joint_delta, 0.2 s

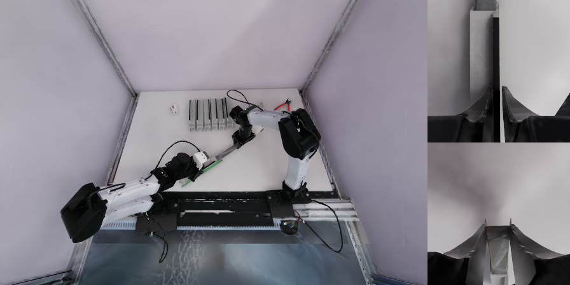R joints 30 110 73 -52 4 90, 291 -110 40, 5 -6 -100, -86 -51 -1, 26. L joints -51 57 13 4 6 6, 154 93 55, 41 -68 -62, -86 -51 0, 7. Camera -145 29 852, 49 -1 -87, -7 -100 -3

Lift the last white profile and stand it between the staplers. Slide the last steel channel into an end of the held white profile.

R550514517486488556474 L500500500500501501493
